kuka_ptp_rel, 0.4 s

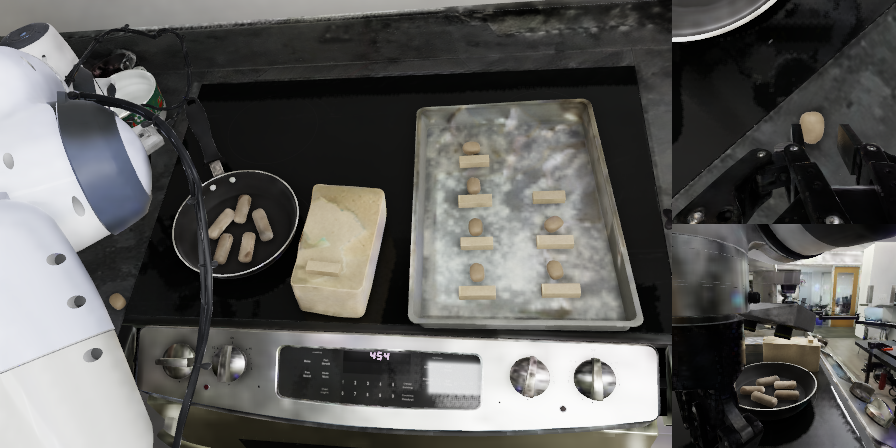R joints 29 55 3 -77 -3 133 -16, 628 379 36, 0 0 -100, -74 67 1, 33. Camera -4 -208 872, 56 22 -80, 14 -98 -17

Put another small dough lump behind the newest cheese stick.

PTP_REL {A1 0.05, A2 0.06, A3 -0.09, A4 -0.12, A5 0.10, A6 0.22, A7 -0.49}
GRIP(33.1)
